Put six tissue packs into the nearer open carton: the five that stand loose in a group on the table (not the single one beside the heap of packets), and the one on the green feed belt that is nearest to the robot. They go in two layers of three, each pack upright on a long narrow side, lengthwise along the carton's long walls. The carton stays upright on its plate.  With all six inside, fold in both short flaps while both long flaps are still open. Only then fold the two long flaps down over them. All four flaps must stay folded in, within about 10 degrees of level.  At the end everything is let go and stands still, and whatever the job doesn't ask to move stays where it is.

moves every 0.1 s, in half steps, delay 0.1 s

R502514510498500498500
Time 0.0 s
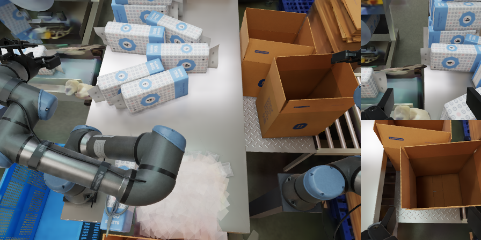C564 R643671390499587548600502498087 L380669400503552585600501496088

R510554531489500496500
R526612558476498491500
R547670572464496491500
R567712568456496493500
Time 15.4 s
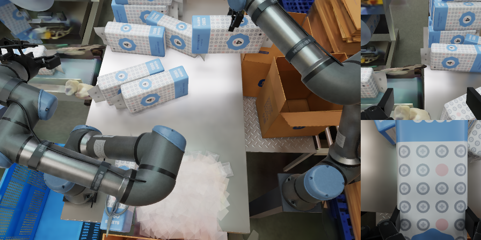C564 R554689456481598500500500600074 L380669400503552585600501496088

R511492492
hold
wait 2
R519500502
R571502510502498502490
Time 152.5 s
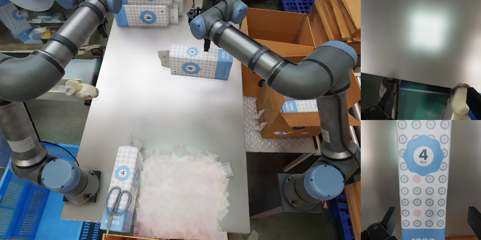C564 R529726462500600500513500599088 L413709467500600500513500401088

R489504496
hold
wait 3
R500512500
R500524498
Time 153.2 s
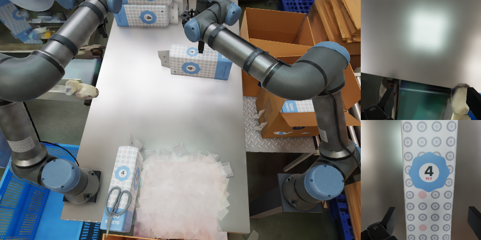C564 R525728461500600500513500599088 L413709467500600500513500401088

R500532498
R500524498
R500524500
R500528500
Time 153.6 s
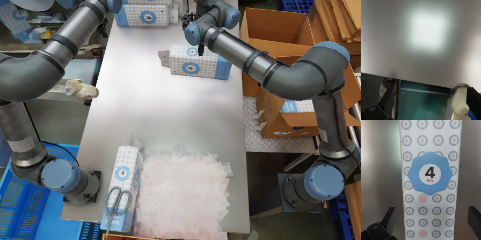C564 R525732461500600500513500599088 L413709467500600500513500401088

R500536500
R500526500
R500524498
R500524498
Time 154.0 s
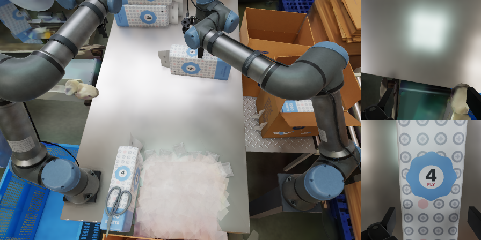C564 R525736461500600500513500599088 L413709467500600500513500401088

R500530500
R498528500
R500518500
R500514498
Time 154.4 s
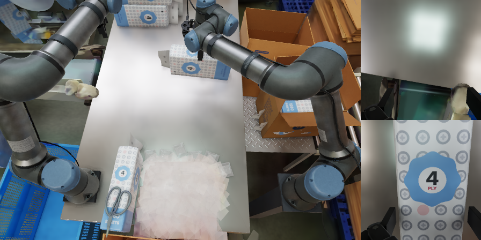C564 R525741461500600500513500599088 L413709467500600500513500401088

R500512498
R500510500
R500506500
R500502500500500498460
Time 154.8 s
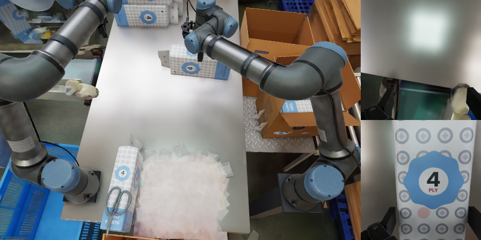C564 R525742461500600500513500599088 L413709467500600500513500401088

R500502500500500500460
R498502500500500500460
R498502498498500500460
R500502498498500500460
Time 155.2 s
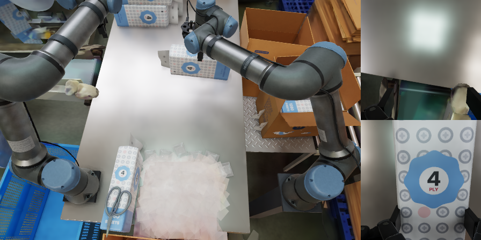C564 R525742461500600501513499599074 L413709467500600500513500401088

R500504498498500500460
R502504498500500500460
hold
hold
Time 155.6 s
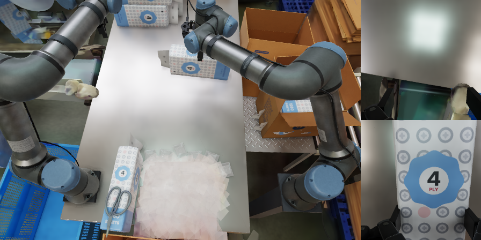C564 R525742461500600500514500599074 L413709467500600500513500401088

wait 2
R502492498
R502480498
R502474498
R498464502
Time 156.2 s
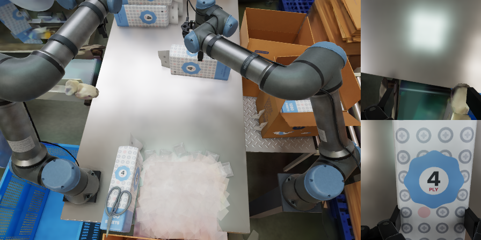C564 R525741460500600500514500599074 L413709467500600500513500401088

R498462502
R498464502
R498478500
R498488500
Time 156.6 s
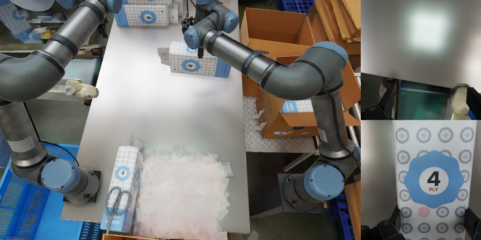C564 R525736460500600500514500599074 L413709467500600500513500401088

R500492500
R500492500
R500492500
R500496500
